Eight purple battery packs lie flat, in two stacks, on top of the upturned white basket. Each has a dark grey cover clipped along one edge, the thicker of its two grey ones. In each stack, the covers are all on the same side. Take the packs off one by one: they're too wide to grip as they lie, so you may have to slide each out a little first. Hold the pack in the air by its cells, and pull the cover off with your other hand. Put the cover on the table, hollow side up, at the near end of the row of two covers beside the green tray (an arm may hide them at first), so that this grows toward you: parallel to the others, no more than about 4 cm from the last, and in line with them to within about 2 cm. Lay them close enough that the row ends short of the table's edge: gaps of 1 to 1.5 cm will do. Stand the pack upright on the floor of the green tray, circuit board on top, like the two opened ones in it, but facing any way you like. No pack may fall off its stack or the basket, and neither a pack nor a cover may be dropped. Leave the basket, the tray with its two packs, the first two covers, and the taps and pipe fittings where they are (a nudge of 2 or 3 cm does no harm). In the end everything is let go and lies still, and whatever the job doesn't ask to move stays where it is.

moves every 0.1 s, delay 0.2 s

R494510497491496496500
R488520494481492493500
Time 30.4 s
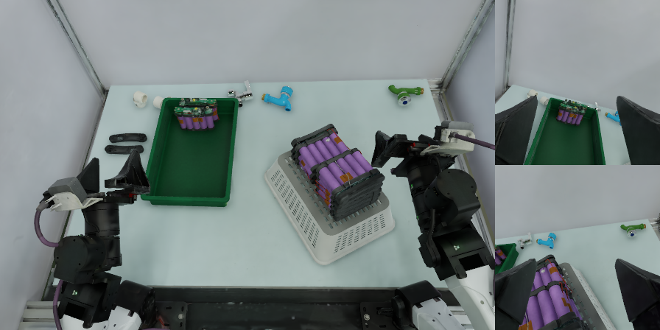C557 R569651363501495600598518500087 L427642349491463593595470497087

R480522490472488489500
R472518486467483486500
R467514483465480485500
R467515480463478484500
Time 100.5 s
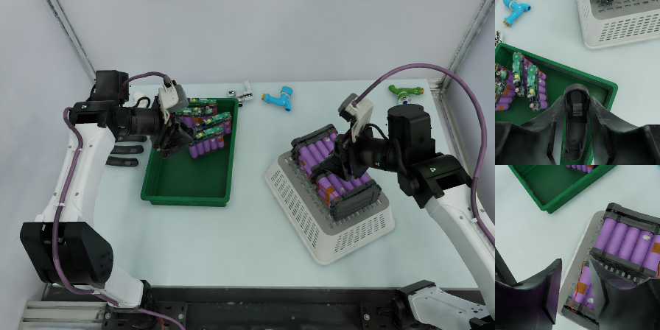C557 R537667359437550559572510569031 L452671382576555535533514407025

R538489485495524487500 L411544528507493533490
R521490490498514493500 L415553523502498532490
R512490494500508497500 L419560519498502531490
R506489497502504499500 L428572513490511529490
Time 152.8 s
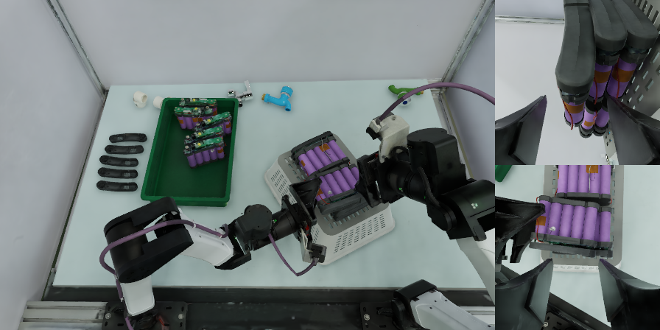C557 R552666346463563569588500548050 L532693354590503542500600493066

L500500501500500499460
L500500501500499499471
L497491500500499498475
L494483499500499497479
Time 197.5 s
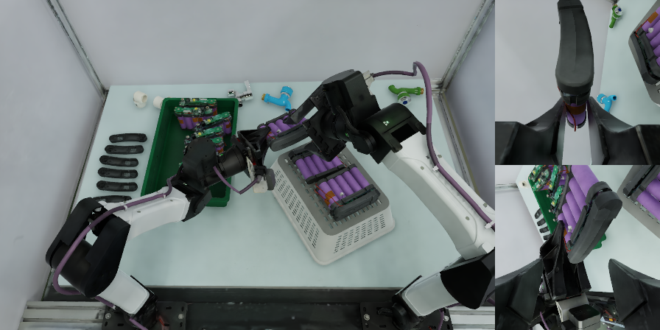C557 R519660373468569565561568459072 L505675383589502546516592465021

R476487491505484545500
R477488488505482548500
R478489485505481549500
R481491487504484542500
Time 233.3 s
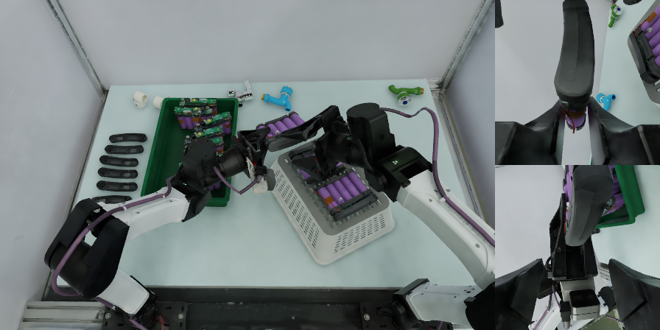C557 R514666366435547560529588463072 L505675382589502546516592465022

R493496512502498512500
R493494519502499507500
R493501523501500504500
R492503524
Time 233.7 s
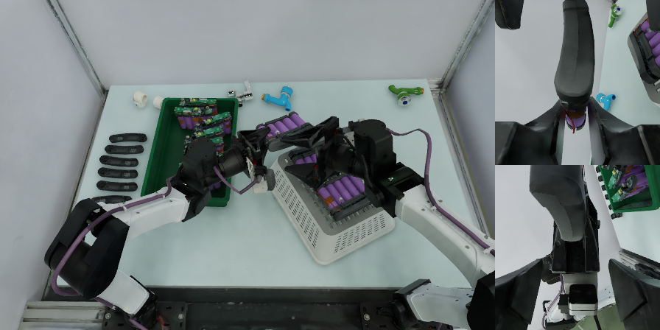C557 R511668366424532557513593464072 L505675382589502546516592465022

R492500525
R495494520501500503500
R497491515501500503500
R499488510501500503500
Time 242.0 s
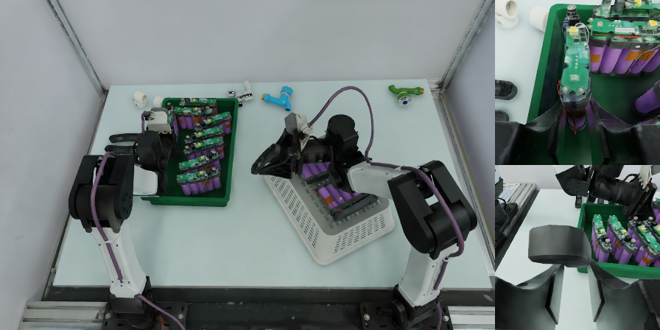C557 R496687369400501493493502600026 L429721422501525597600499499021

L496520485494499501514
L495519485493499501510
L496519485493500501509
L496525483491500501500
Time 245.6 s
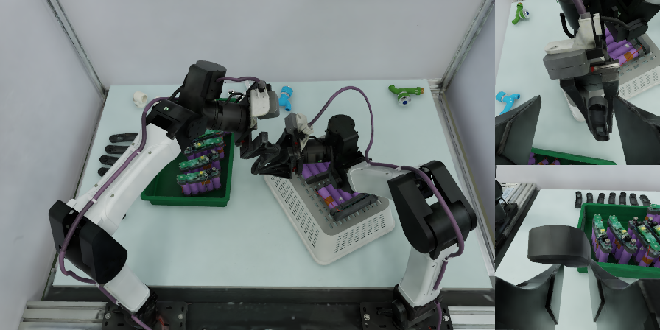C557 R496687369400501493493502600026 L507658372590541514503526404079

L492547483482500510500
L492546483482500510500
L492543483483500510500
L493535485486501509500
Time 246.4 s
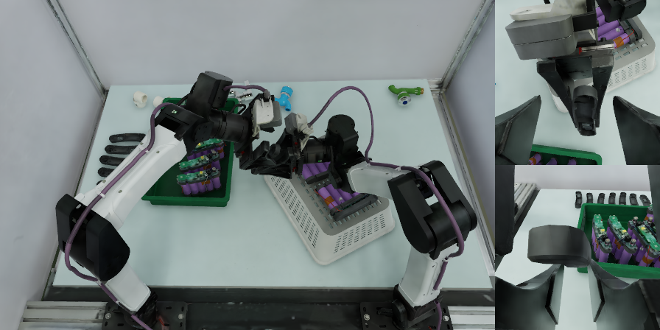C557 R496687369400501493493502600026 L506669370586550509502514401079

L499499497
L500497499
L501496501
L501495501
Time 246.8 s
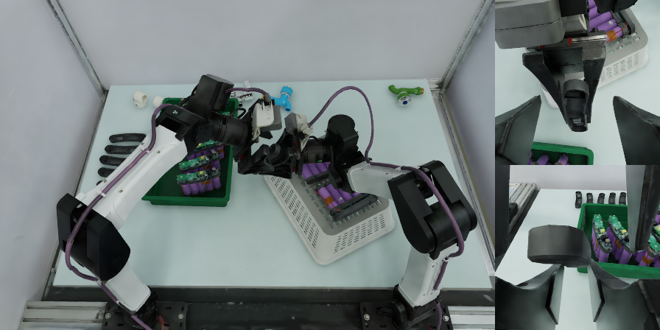C557 R496687369400501493493502600026 L505671368585552506502509400079

L501495501
L501495501
L501495501
L501495501
L501496501
L501496501
L501496501
L501496501
L501496501
L501496501501500499460
L500496501501500499460
L500496501501500499460
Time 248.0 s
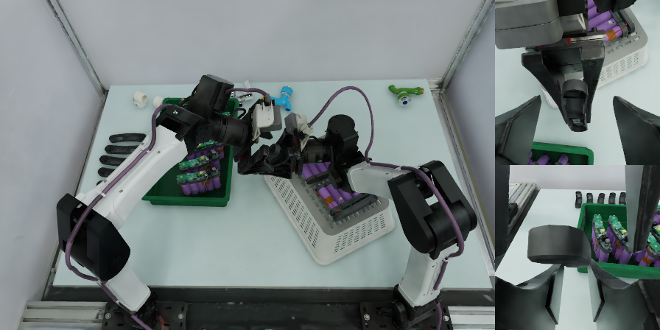C557 R496687369400501493493502600026 L505671367585552506501510400074

L500497501501500499460
L500497501501500499463
L500497500500500499476
L500497500500500499476
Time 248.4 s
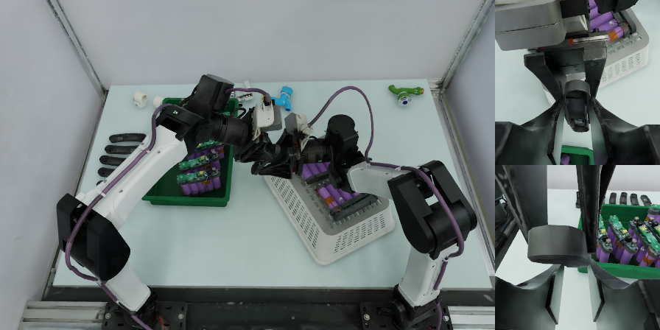C557 R496687368400501493493502600026 L505671368585552507501511401025

L500497500500500499476
R500500500500500500517 L500497500
R500500500500500500517 L500497500
R500500500500500500517 L500497500
L500498499
L500498499
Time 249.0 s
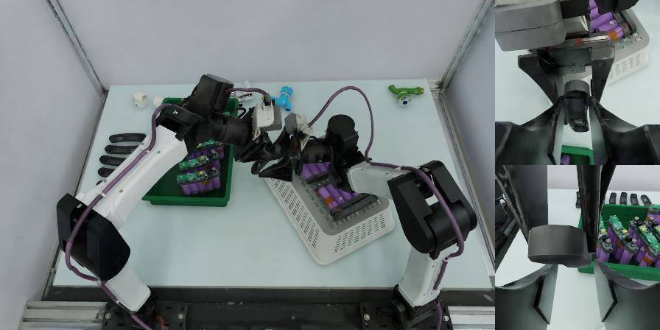C557 R496687368400501493493502600041 L505671368585552507501511401025

hold
hold
R513503500498501499500 L484501494498501502490
R527506500496501498500 L468502490498502504490
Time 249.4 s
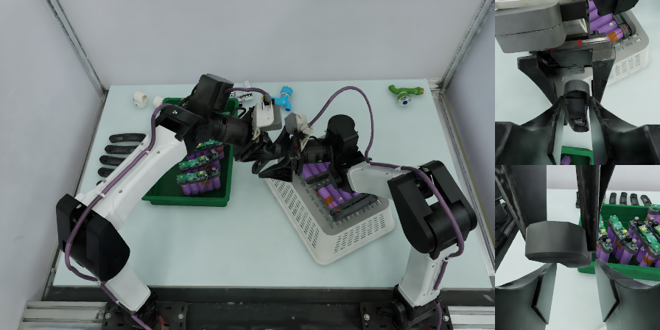C557 R496687368400501493493502600042 L505670368586551507501511401025

R549513496490513489500 L443513484499501513490
R566514492485524481500 L422524482500501521490
R573503484486533475500 L411536480501501528490
R572496481489538473500 L407547479500500533490
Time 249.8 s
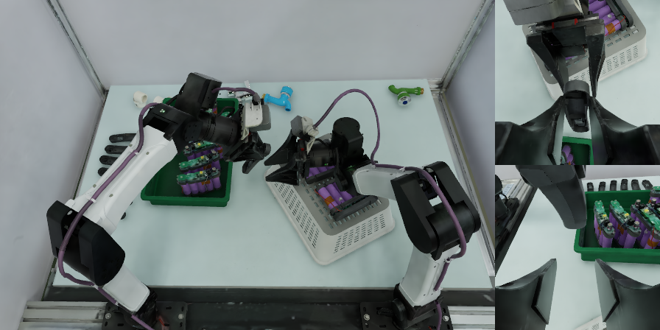C557 R503692368400506499499511599042 L497668367584553508501513401025

R571503479487540471488 L404555480500500536490
R573514479484541471488 L403558479499500537490
R575519480482542471491 L402556479499500537490
R576518479483543471500 L402552479499501537490
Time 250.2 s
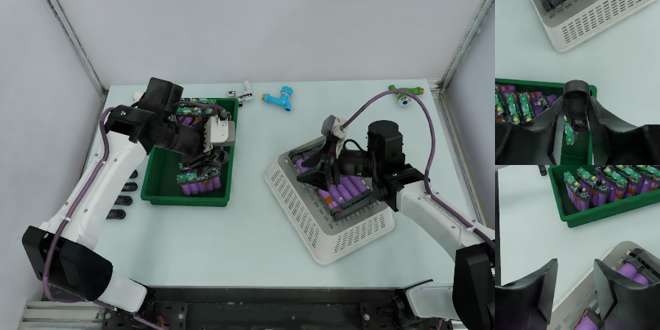C557 R522684363409526532536512592035 L473673364571569515500521402025

R574512480485542473500 L402550480499501537490
R572503482488541474500 L402548480499501537490
R556492489493532481500 L402550482499501537490
R542486493497525487500 L403551483499501537490
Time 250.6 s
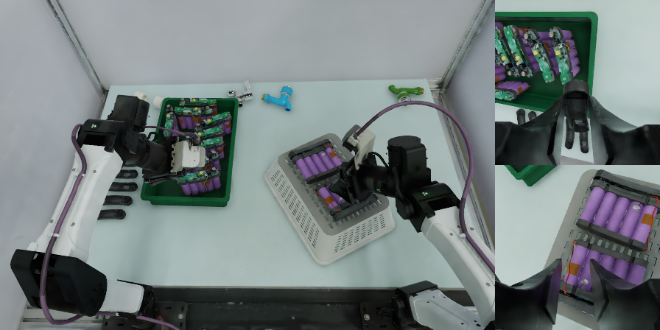C557 R542689357437553557571509570031 L446682362548585523498527404025

R525487497499515493500 L407555487500500537490
R514489499501509497500 L411558491502500537490
R508488501502505500500 L418565492501499536490
R504486502503503501500 L423568491501499535490
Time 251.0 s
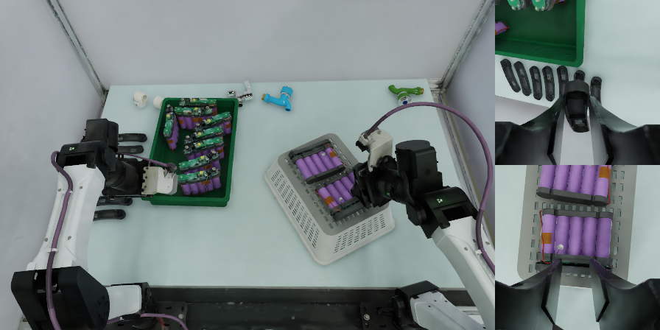C557 R554688354461565565586501551031 L418696358517594530493531405025

R502485503504502502500 L443569489493500525490
R501484503504502502500 L460568486487500516490
R500485504504501502500 L478559486481501508490
R500489503503501501500 L489559481477501502490
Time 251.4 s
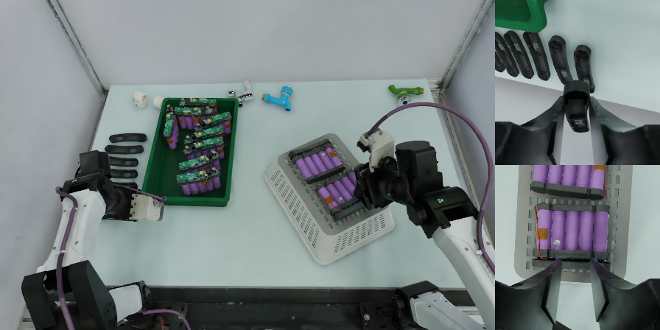C557 R554688353462566565587501550031 L402712356496595531489530405025

R501495502 L494544478480501501490
L495531478484500502490
L495519478488500503490
L495517478489500503490
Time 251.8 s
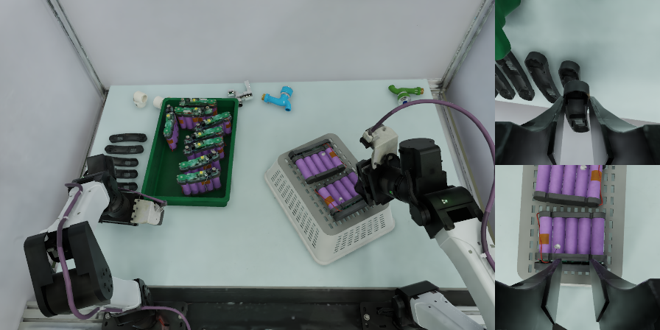C557 R554685354462563568587500549031 L400724357496598520488519403024

L496517478489500503490
L496517478489500503490
L497516478489500502490
L498512482492500501490
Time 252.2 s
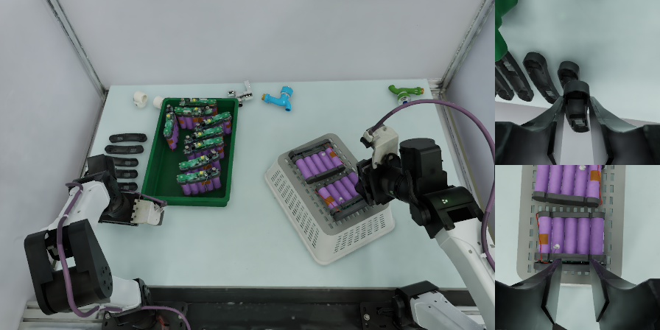C557 R554685354462563568587500549031 L399725356495598519488518402024

L499506489495500500490
L500502494
L501500497
hold
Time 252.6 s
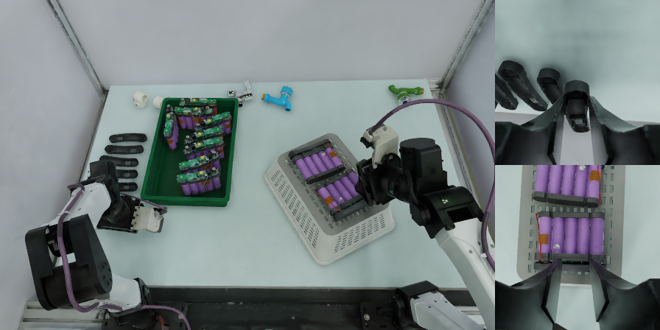C557 R554685354462563568587500549031 L398728352493599512488511401024

hold
hold
hold
L501499502
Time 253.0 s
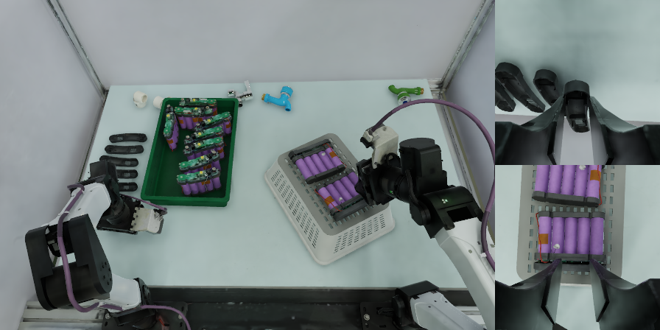C557 R554685354462563568587500549031 L398728351493599511488510401024

L501499502
L501499502
L501500502
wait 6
R507509507496496497470 L497504501499498499490
R515518513491492493470 L493508501496497499490
R528529527484490489480 L492511500495497498490
R535538535479488486500 L492511502495497499490
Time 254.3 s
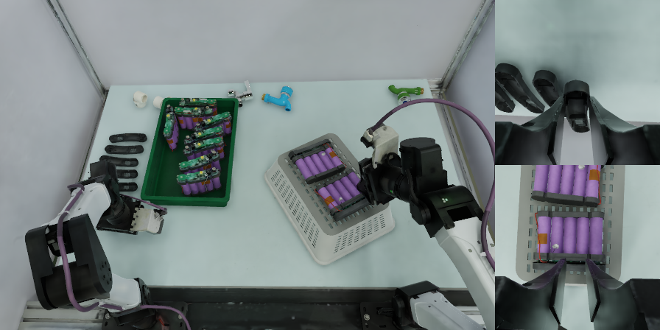C557 R556685355463564567587500549011 L398729351493599509488508401024

R527540531483489489500 L494507507497498499490
R517538523489491492500 L495505509498499499490
R502526507497493496500 L495502509
R495518502501495499500 L496501506
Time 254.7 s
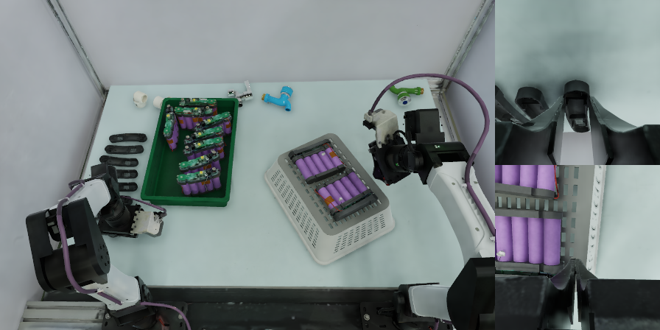C557 R567697367470581550586500551000 L397734349496600501490500400024

R491520498501496500500 L497501504
R490527492499497500500 L497501504
R490522491498497500500 L497501504500499500514
R492514494 L497501504500499500512
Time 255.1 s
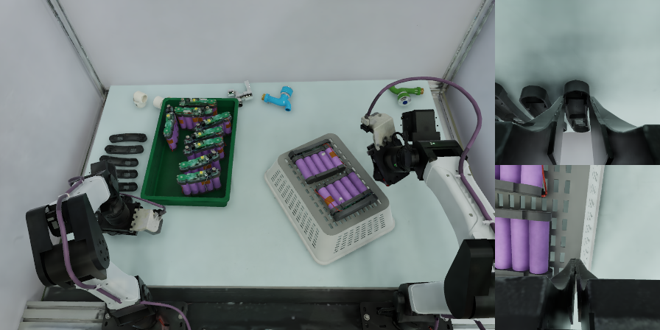C557 R568703368470582548584500554000 L397734350496600500490500400024

R495507498 L497501503500499500511
R496506498 L497499504
R496506497 L497496505
R497506496 L498496505
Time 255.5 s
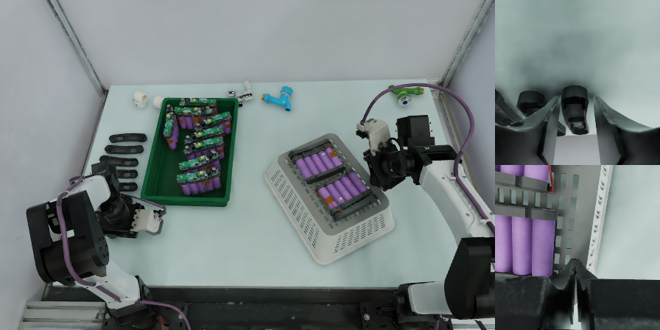C557 R566706367469583547583500555000 L397735350497600498490498400036

R498503497 L498492501504499502500
L499488496506499502500
L500481493509499503500
L501475489511499504500
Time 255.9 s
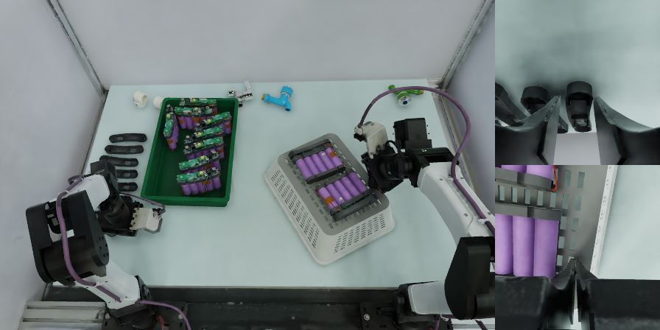C557 R566708367469583546583500556000 L396734351496600501491500400036

L507471483505500501500
L511469479499500498500
L534465482503504490527
L554458489511509485527
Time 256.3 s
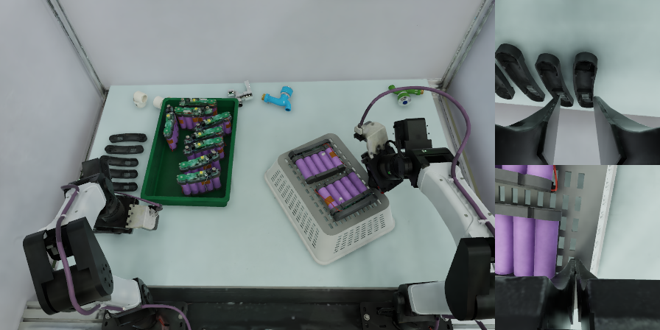C557 R566707367469583546583500556000 L395725351492599514491513401036

L575456496522513481520
L587458498527515479500
L593469498528515478500
L594483495526514477500
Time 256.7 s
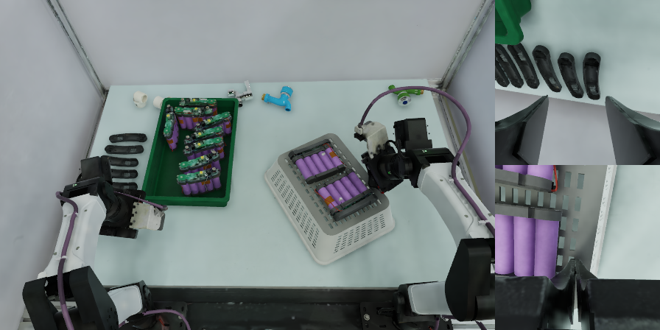C557 R566707367469583546583500556000 L408710351503595530484530406062

L595489497527513475500
L593487503530511474500
L594482505532510471500
L593477506533508470500
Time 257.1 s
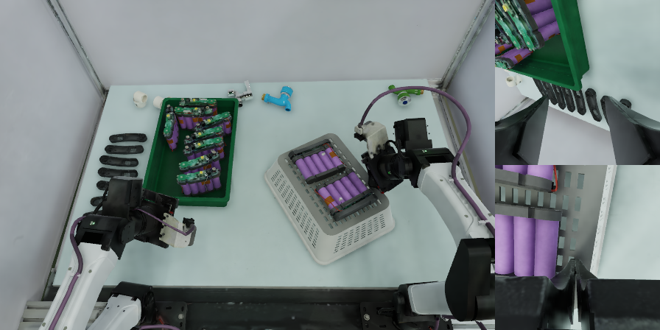C557 R566707367469583546583500556000 L441701348534576555474564428062

L593471505534508467500
L592462504535507464500
L589455502536508461500
L588449499536509459500
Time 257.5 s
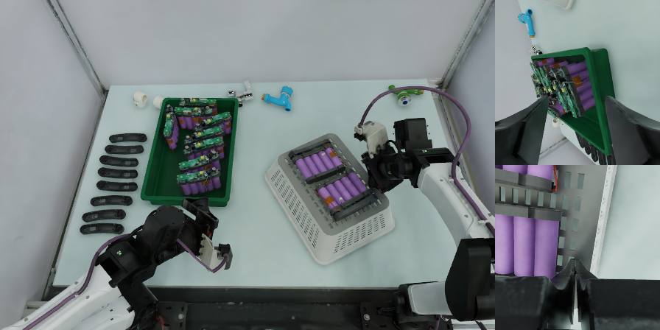C557 R566707367469583546583500556000 L468700344560554559476583450062

L590453493536512461500
L595456485538516462500
L597473485533517470500
L596490488529517479500
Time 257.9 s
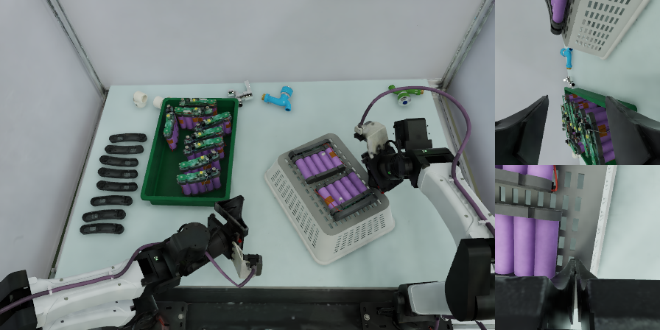C557 R566707367469583546583500556000 L489698345573530561488594468062

L584504495522513487500
L573512504515509493500
L551492506512505490500
L522464504510502485500
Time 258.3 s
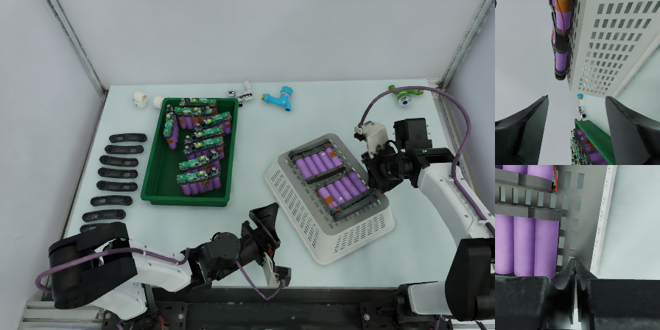C557 R566707367469583546583500556000 L510709344581524554485597480062

L510452499510502483500
L505463497507502488500
L504469497506501490500
L503472497505501491500
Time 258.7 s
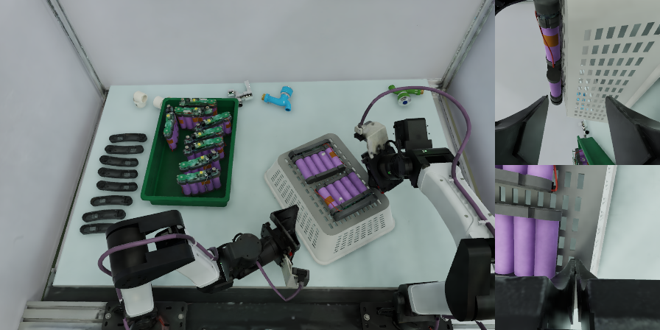C557 R566707367469583546583500556000 L519711345583519552487598485062

L502476498505501492500
L501483499503500494500
L500492499502500497500
hold
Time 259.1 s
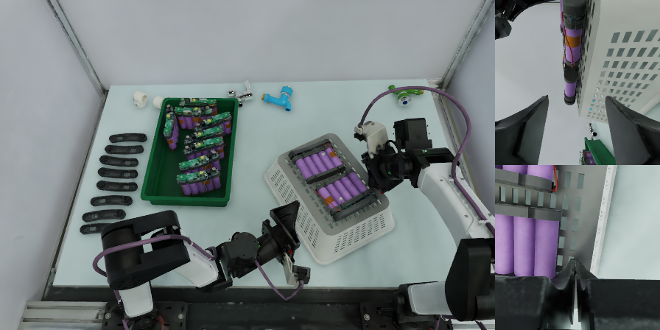C557 R566707367469583546583500556000 L519704345584511552493599489062

hold
L500504499
L500504499
L499504499
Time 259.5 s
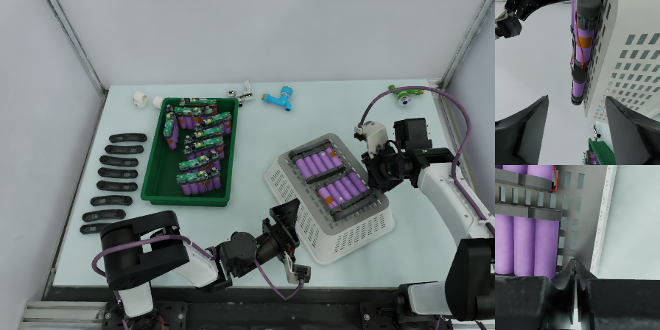C557 R566707367469583546583500556000 L519702345585508553496600491062

L499504500
L499504500
L499504500
L499504500
L499504500
L499504500
L499504500
L499504500
L499504501
L499504501
L499503500
L506505504
L513506507
R499500501 L518507510
R498500501 L521505512
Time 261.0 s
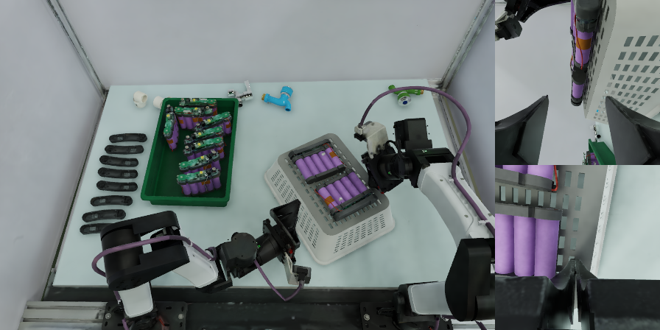C557 R566707367469583546583500556000 L520703345585509552495599491062

R492500498500498500500 L520503511
R487500495501497500500 L518505510
R484500493501496500500 L513502508
R483499492501497500500 L509496507501500497500
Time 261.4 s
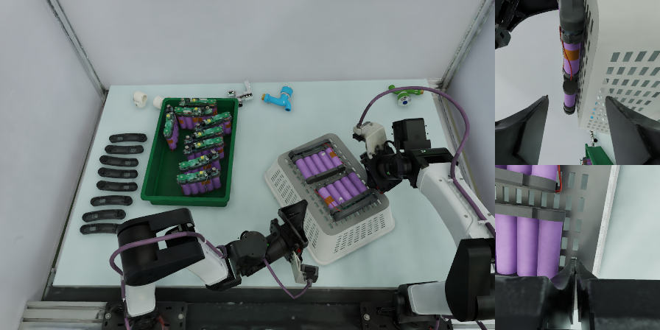C557 R563707366468583545582500558000 L525708347585512552492599490062

R482496493502497501500 L506489506501500496500
R480497493502496502500 L506487505501500495500
R480498492502496502500 L506487505502500495500
R479497492502496502500 L506487505502500495500
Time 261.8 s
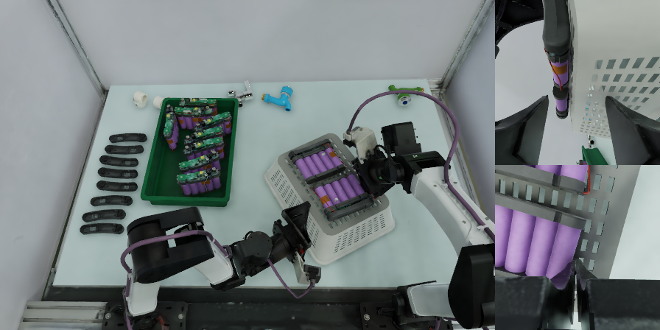C557 R559708363467584544579499561000 L526710347584514552490599489062

R478497493502496502500 L505488505501500495500
R477497493502496503500 L504489504501500496500
R478497493502496503500 L504490504501500496500
R478497494502496503500 L504491503501500497500
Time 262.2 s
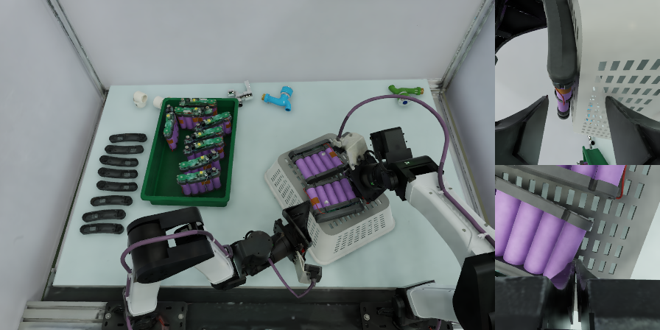C557 R554708360465584542576498565000 L526709348584513552491599489062

R483497497502497503500 L503493501
R488497500502498503500 L502496500
R493497502502500503500
R495497503502500503500
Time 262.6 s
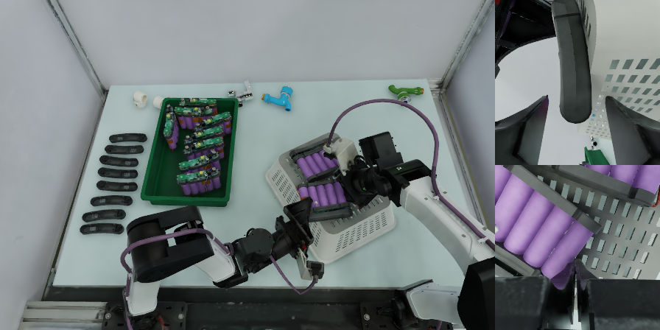C557 R549708357464584541573499568000 L527707349584510553494599490062

R499486501500500502500 L500502499
R503476499498500502500 L499502499
R503457494503505505540 L499502499
R503440492509511508540 L499502499
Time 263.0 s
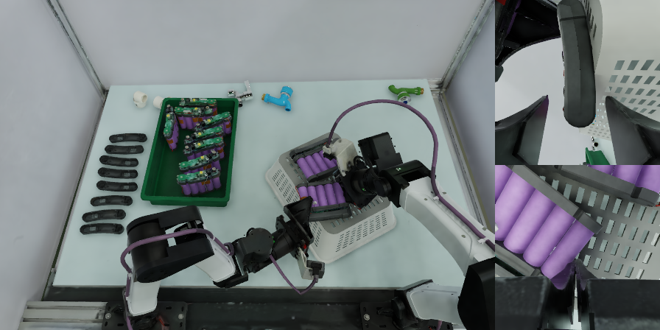C557 R549708356463584540573499568000 L528706349585509553495599491062

R500432480516518513540 L499502499
R498430471520523516513 L499502499
R495443468518519514509 L499502499
R494461468513514511500 L499502499
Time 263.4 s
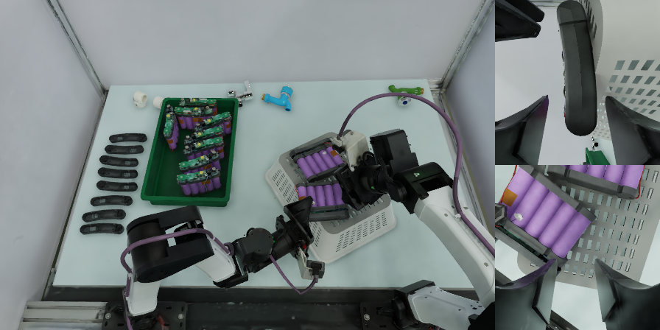C557 R549692353461576552579499562044 L528706349585509553495599491062

R500487482504511505500 L499502499
R504502494498509500500 L499502499
R508507503496508498500 L499503499
R507505505498506498500 L499503499
